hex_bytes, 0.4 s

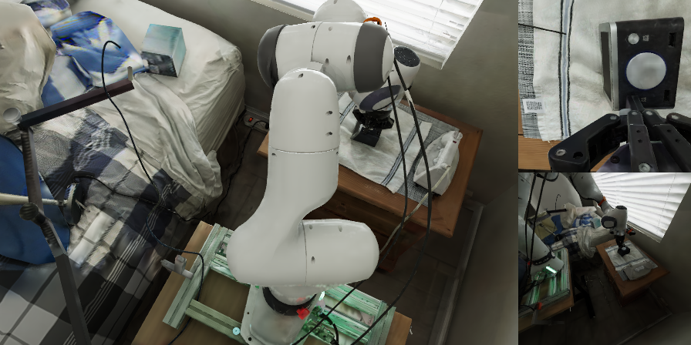R 346 1078 694, -3 100 4, 90 4 -43, 0. Camera 1433, 1 89 45, 100 -1 0

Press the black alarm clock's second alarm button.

83789A54E7FE7F6807810
